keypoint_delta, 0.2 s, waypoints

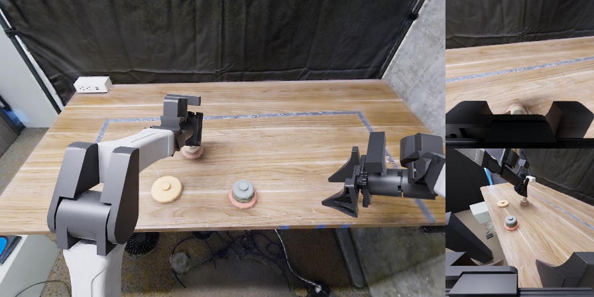R 261 505 321, -78 48 41, 47 0 88, 74. L -107 553 561, 14 56 82, 99 0 -17, 40. Camera 626, -1 73 68, 100 1 0

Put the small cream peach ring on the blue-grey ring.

R500500500498500496503500504 L496519499490503502499502498
